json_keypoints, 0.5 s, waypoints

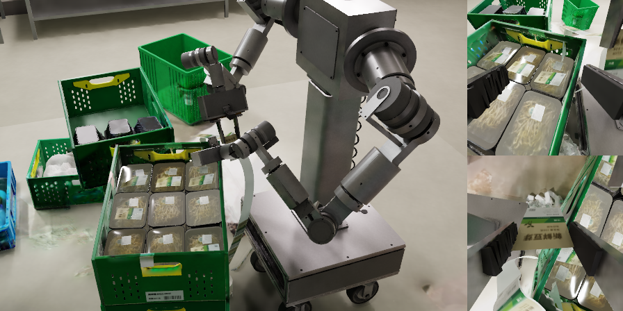R 342 5 913, -5 49 -87, 99 15 3, 53. L 451 83 916, 8 -82 -57, -100 -10 0, 76. Camera 869 1471 1905, -28 -77 -56, -94 34 0
{"right": {"points": [348.1, -54.3, 1017.1, 306.2, -1.0, 911.5, 378.7, 10.3, 913.9]}, "left": {"points": [441.6, 180.8, 984.9, 403.6, 78.1, 916.2, 499.3, 87.4, 916.6]}}

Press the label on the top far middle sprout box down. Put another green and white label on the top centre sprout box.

{"right": {"points": [460.8, -78.3, 994.4, 419.4, -1.7, 905.1, 486.9, 4.8, 905.1]}, "left": {"points": [441.8, 180.7, 985.1, 403.7, 78.2, 916.3, 499.3, 87.4, 916.7]}}
